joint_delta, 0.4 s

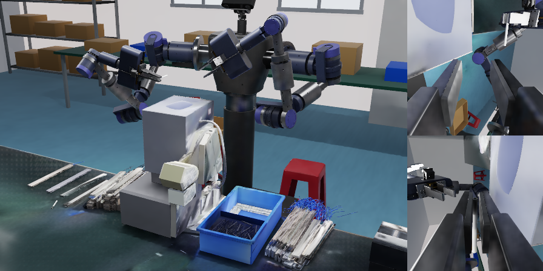R joints 151 -89 -63 -83 67 115 46, 513 -98 524, 0 98 -21, 0 -21 -98, 5. L joints 12 91 -85 -93 -69 115 -83, 466 81 560, -1 -82 -57, 0 -57 82, 25. Camera 1900 838 899, -83 -44 -34, -47 88 0

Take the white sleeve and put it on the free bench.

R505630532536537623475495 L481459462495455541494499
